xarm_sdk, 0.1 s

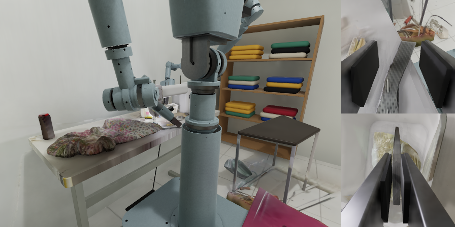R 548 -376 75, -18 31 -93, 95 -18 -25, 8. L 247 -143 30, -27 -69 -67, -93 36 0, 43. Camera -337 578 343, 63 -73 -26, -75 -66 0
right.set_servo_cartesian([547.9, -375.7, 75.1, -165.1, -15.4, 75.2])
right.set_gripper_position(78)
left.set_servo_cartesian([247.0, -142.8, 29.7, 179.9, -48.1, -111.2])
left.set_gripper_position(414)

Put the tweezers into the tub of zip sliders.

right.set_servo_cartesian([547.4, -375.8, 72.5, -165.0, -15.4, 75.2])
right.set_gripper_position(216)
left.set_servo_cartesian([250.7, -138.8, 29.0, 179.7, -48.0, -110.9])
left.set_gripper_position(407)
